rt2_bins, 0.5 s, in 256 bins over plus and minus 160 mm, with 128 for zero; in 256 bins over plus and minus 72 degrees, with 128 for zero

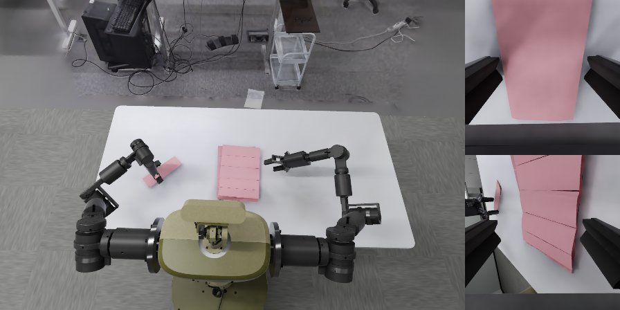R 456 -228 127, 4 79 -62, -1 -62 -79, 76. L 424 367 6, -1 0 -100, -73 -68 1, 76. Camera -142 -41 1379, 46 0 -89, 4 -100 2

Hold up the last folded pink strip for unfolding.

0 128 128 128 128 128 128 1 129 129 125 128 128 128 2
